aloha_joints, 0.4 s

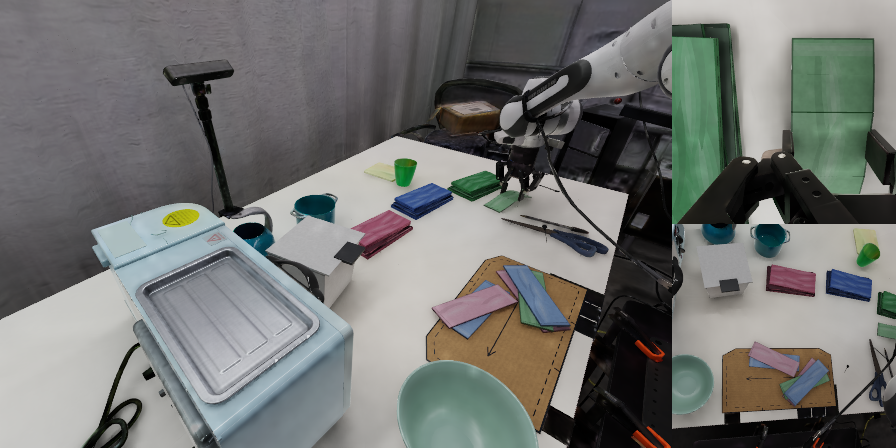R joints -31 51 -14 -80 13 128 -122, 533 -490 23, -4 -1 -100, -96 27 3, 55. Camera 347 580 523, 55 -63 -55, -76 -65 0
[-0.541, 0.894, -0.253, -1.392, 0.221, 2.241, -2.137, 0.62]

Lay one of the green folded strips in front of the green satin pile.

[-0.556, 0.922, -0.232, -1.367, 0.251, 2.263, -2.173, 0.18]
